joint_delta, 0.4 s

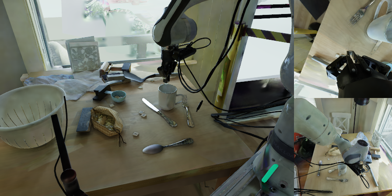R joints -12 32 0 -114 -1 148 -19, 603 -123 68, 2 0 -100, -15 99 0, 17. Camera -61 539 558, 65 -53 -54, -63 -78 0

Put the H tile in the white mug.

R532327510339494476545483
